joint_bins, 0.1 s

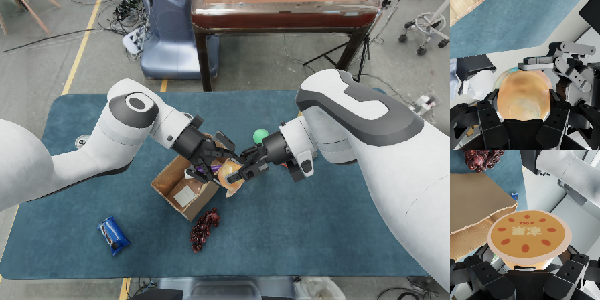R joints 1 7 1 -128 59 92 48, 419 -20 275, -36 85 -39, -68 4 73, 85. L joints 44 17 -55 -126 -50 102 -53, 418 -21 270, -44 -81 -39, 56 -59 59, 61. Camera 225 -29 847, 40 4 -91, 6 -100 -2

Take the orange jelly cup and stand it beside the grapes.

128 128 128 129 128 126 132 255 128 128 128 128 128 128 128 64
